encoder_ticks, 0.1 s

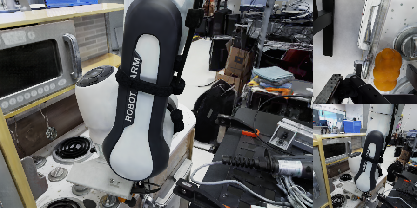R joints 27 54 -13 -117 0 167 97, 515 91 14, -1 -18 -98, 98 20 -5, 68. Camera 238 412 488, 46 -75 -47, -85 -52 0
2359,2665,1902,714,2045,3943,3157,68

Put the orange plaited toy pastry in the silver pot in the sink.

2350,2666,1908,710,2046,3960,3153,29
